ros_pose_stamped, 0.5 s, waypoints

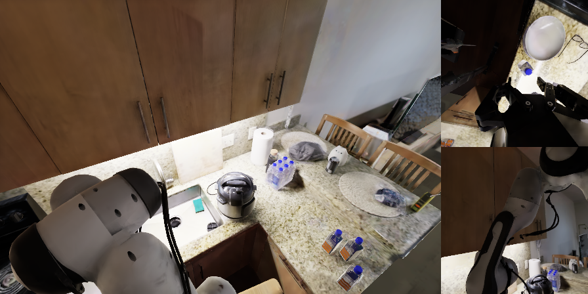R 426 227 289, -1 4 -100, 88 47 1, 70. Camera -94 -19 1199, 73 -29 -62, -36 -93 1
pose: {position: {x: 0.4258, y: 0.2273, z: 0.2895}, orientation: {x: -0.513, y: -0.858, z: -0.013, w: 0.014}}
gripper: {position: 0.0700}

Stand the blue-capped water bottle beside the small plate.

pose: {position: {x: 0.4193, y: 0.2213, z: 0.2977}, orientation: {x: -0.514, y: -0.858, z: -0.006, w: 0.002}}
gripper: {position: 0.0702}
